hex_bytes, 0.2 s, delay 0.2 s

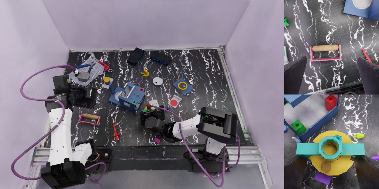R 26 907 402, -30 36 88, 95 1 32, 79. L -289 757 406, 16 77 62, 97 0 -25, 86. Camera 962, -1 87 50, 100 1 0

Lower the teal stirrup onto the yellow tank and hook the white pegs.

7FC80580476F80582D8E5800800800800800800005
